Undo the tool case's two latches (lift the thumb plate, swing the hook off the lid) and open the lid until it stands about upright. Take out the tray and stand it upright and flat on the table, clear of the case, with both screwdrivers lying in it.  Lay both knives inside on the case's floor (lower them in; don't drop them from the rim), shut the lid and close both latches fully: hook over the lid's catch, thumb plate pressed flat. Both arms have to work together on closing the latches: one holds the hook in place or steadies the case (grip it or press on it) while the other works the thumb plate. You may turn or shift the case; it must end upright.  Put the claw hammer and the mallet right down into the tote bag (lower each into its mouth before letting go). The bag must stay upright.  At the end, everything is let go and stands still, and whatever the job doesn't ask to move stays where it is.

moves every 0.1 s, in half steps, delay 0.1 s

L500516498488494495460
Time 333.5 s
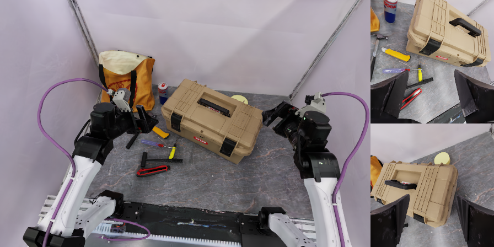C557 R585653358503533594590540483083 L472668361552538576582453467082

L500530496475488490460
L498556494455476484460
L495576492438468479485
L495588488428458476490
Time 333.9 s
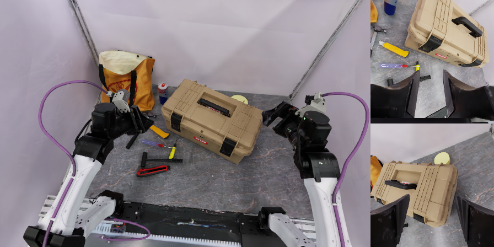C557 R585653358503533594590540483083 L472673360549545574581445480030

L497596484422454476500
L494594478424448478500
L494592476424444480500
L492590475426440484500
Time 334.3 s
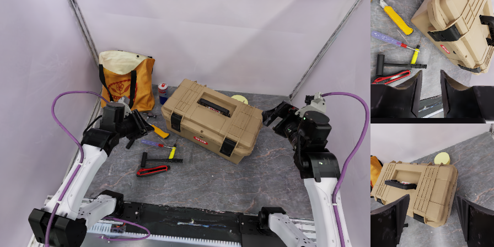C557 R585653358503533594590540483083 L472687359540567563574437521029

L490594475425438488500
L488596473427436494500
L488596471430434498500
L486596469432430503500
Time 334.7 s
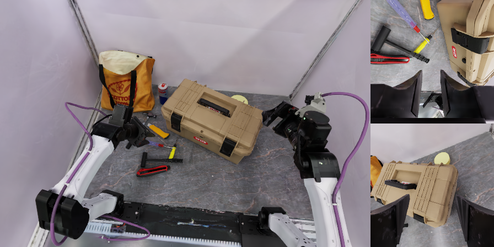C557 R585653358503533594590540483083 L471700356528585545560448561029

L485598467433428509500
L481598465435426515500
L479598464437426521500
L477586466446432524500
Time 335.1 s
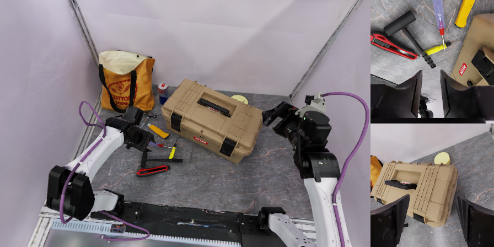C557 R585653358503533594590540483083 L470715353513597522537475590029

L475578466454438528500
L478558470466450525500
L480542474474460524500
L482522477483474517500
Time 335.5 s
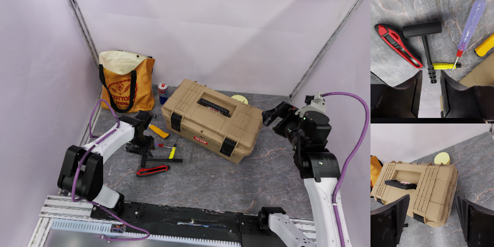C557 R585653358503533594590540483083 L469725352502600506516493598029

L482512479487484515500
L485504483491490511500
L486502481491494509500
L488502481493498509500
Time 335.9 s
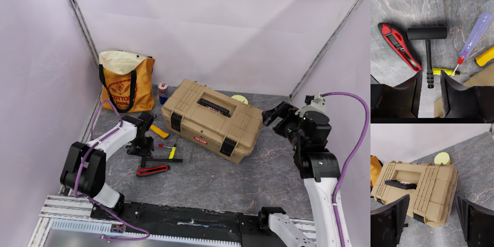C557 R585653358503533594590540483083 L469727351498600503508497600029

L488502481493498509500
L489500485492500507500
L491500489494500504500
L496500494
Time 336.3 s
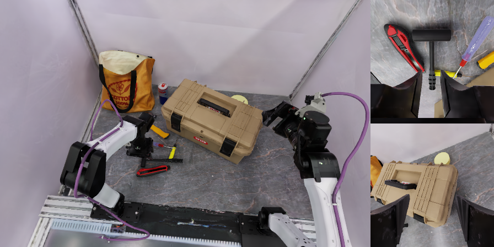C557 R585653358503533594590540483083 L467727349495600500507500600029

hold
hold
L500498504
L502498504
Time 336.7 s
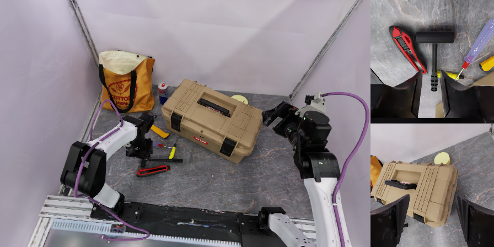C557 R585653358503533594590540483083 L467727348494600499507501600029

L502498504
L502498504
L502498504
L502498504
L502498504
L502498504
L503510508502502500517
L505524512502502500517
L507546515500506500512
L507560515500506500500
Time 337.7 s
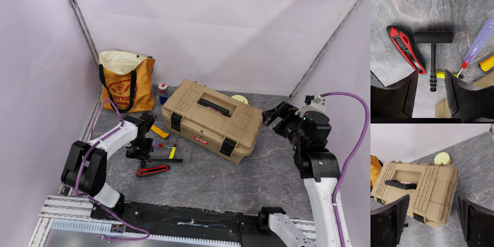C557 R585653358503533594590540483083 L468729350494600500507501600045

L505556510500508500500
L502552504502506500500
L500544502502506500500
L500544500
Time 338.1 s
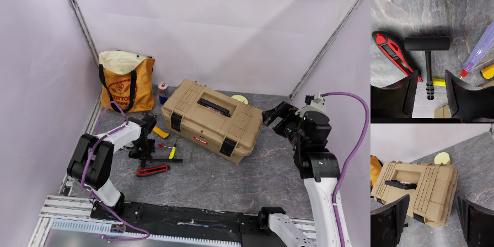C557 R585653358503533594590540483083 L468736352494600500509501600045

L498542496
L498534494
L496530494
L496528494
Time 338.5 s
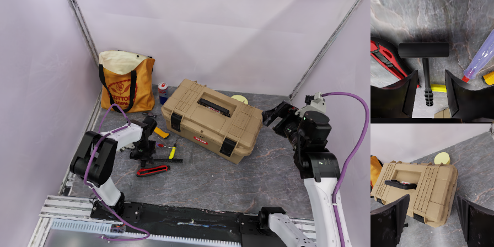C557 R585653358503533594590540483083 L469740353495600500509500600045

L493532491
L493534489
L493528489
L495520490
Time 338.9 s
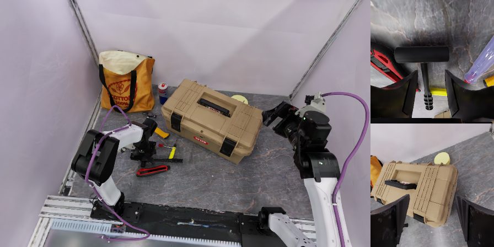C557 R585653358503533594590540483083 L469743353495600500509500600045

L495514490
L493514489
L493512489
L493514487
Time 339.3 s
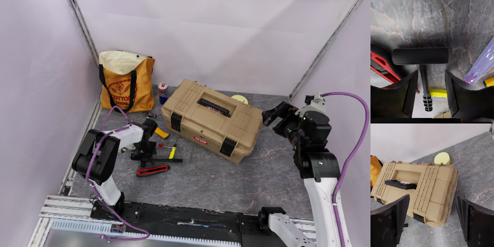C557 R585653358503533594590540483083 L469743353495600501510500600045

L493510489
L495508492
L495508492
L495506492
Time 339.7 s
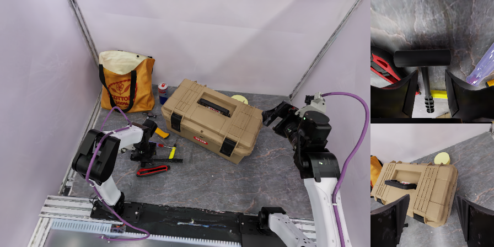C557 R585653358503533594590540483083 L469743352495600501511500599045

L495506492
L495508492
L497506492
L497508492
L497508492
L495506492
L495506492
L495506492498500500460
L497506490498500500460
L495506484496500500467
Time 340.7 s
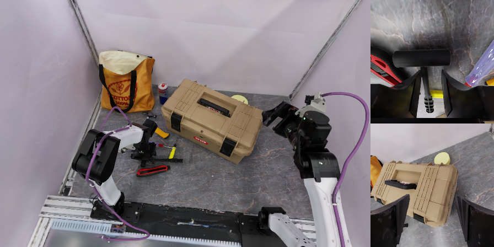C557 R585653358503533594590540483083 L469743353495600502511499599011

L495498484496500502490
L495498482496500502490
L494498480496500502490
L493498483
L493498483
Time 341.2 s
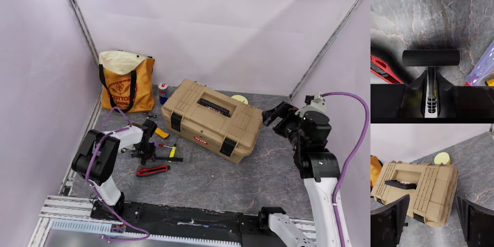C557 R585653358503533594590540483083 L469743352495600502511499599011

L495498484
L493498485
L495498486
L495498488
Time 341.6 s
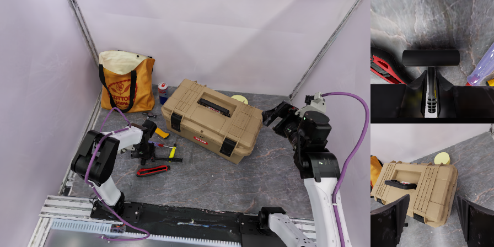C557 R585653358503533594590540483083 L468743352495600502511499599011

L497498490
L497498492
L498498494
L500498496
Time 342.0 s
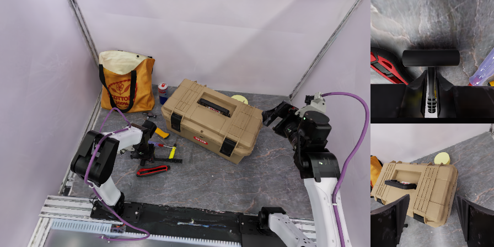C557 R585653358503533594590540483083 L468743351494600500511500599011

hold
hold
L502498504
L504498506
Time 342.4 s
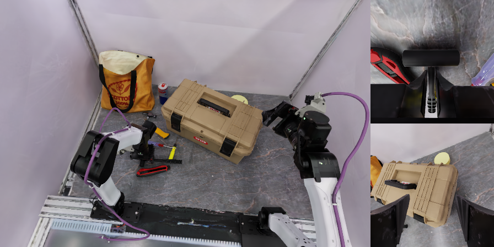C557 R585653358503533594590540483083 L467743350493600499511502599011

L504498506
L504498506
L504498506
L502498506
L504466506
L504434506
L505382508
L507340517506498496490
L501320516508500495490
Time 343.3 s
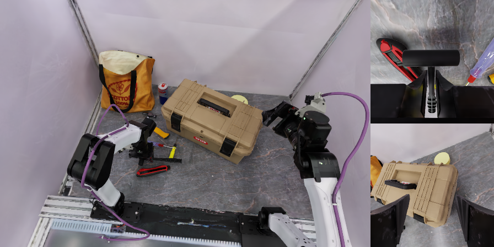C557 R585653358503533594590540483083 L468731351494600501512500599011

L492320503506504498490
L475346508520514494490
L462366521534526493490
L451386538550534494490
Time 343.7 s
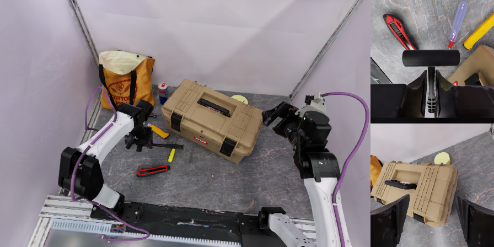C557 R585653358503533594590540483083 L467706354498599511515489598011

L452390556560540497490
L459392571569546505490
L463388585575546508490
L463382595581546516490
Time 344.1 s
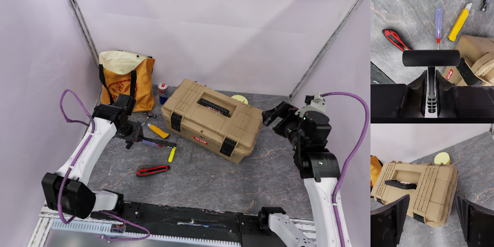C557 R585653358503533594590540483083 L459693357502594534531467589011

L462376599584544519490
L462370601586544527490
L460364601587542531490
L460358601585540537490
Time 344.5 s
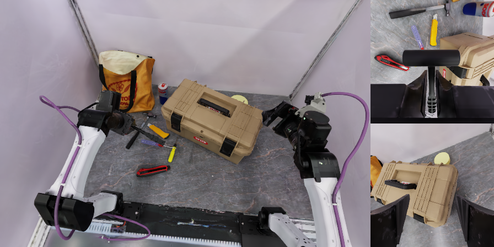C557 R585653358503533594590540483083 L452681365502580560550447569011

L460354599586538541490
L460348597586534547490
L457340596586532551490
L455334592587528555490
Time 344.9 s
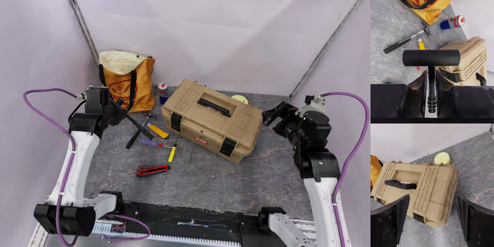C557 R585653358503533594590540483083 L445670375499561579570443544011

L453332588585526559490
L452328584583522564490
L454324580583520566490
L454322578582516570490
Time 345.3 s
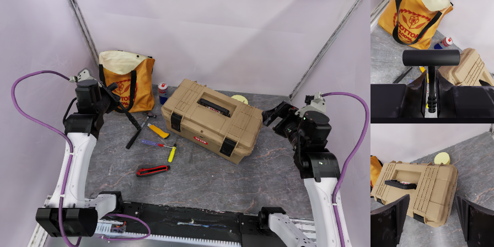C557 R585653358503533594590540483083 L438657384496538592587455523011

L452322576580512572490
L450324578578508574490
L450324576576504576490
L458338606569502565490
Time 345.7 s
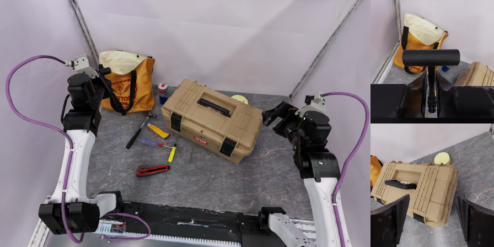C557 R585653358503533594590540483083 L431646394493515599597480510011

L468348631564502553490
L480372656555502536490
L485398662548502524490
L491408639543502517490
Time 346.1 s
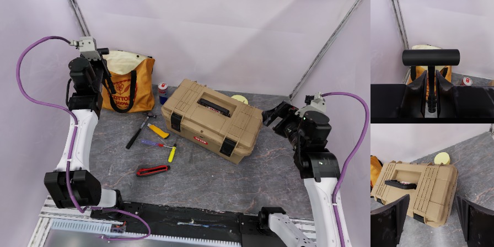C557 R585653358503533594590540483083 L427639413492502600600496508011

L493406615543502513490
L497402589543502511490
L500398574543502509490
L501404568541502507490
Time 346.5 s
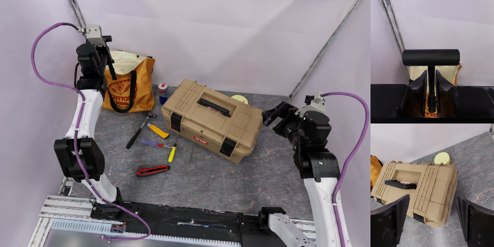C557 R585653358503533594590540483083 L425639434492497600600499508011

L501414568537502507490
L499422566535502507490
L499428564533502505490
L498430554531502506490
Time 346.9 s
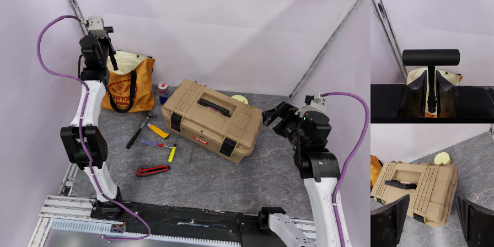C557 R585653358503533594590540483083 L425638445493492599600499507011

L500430546531502506490
L502430526529502506490
L503432512527502506490
L502436502525502506490
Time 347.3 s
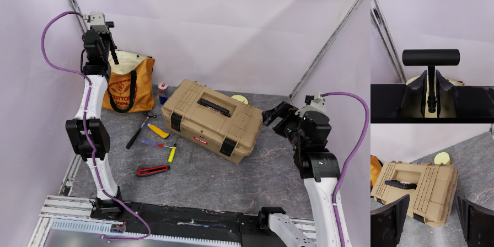C557 R585653358503533594590540483083 L424637451493490599600499507011

L502434500525502506490
L502436500525502506490
L502436500524502504490
L502440500522502504490
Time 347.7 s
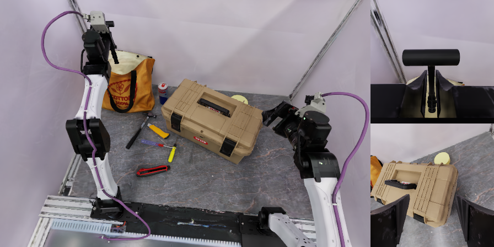C557 R585653358503533594590540483083 L424635451493488599600499507011

L502452500520500504490
L502468500514500503490
L502482502510502501490
L502492502
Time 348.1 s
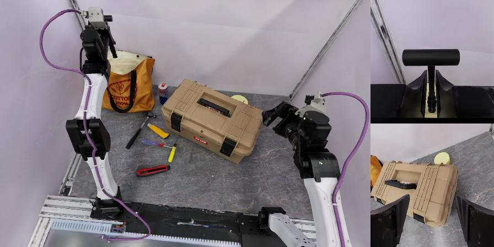C557 R585653358503533594590540483083 L424629451493480598600501507011

hold
hold
hold
L500504500
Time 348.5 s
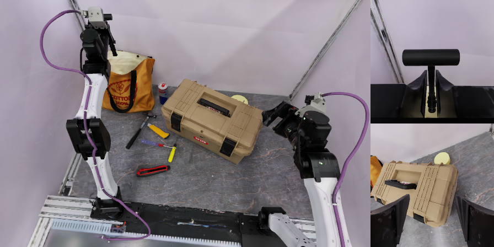C557 R585653358503533594590540483083 L425628451494478597600501507011

L500504500
L500504500
L498504500
L498504500
L498504500
L498504500
L498522500494498498490
L498540502492498499490
L496572506488498499490
